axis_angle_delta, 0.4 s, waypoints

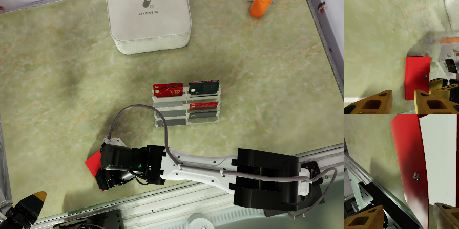R 130 209 50, -14 70 -70, 13 -69 -71, 48. L 124 389 93, 59 -55 -59, 24 -59 77, 21. Camera 144 17 808, 16 -4 -99, -23 -97 0

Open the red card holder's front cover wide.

right position: 0.0 0.2 -0.6; rotation: -0.76 0.01 -0.66 0.9; gripper: 4.8
left position: -0.1 0.0 -0.1; rotation: 0.41 0.74 -0.54 0.5; gripper: 2.2
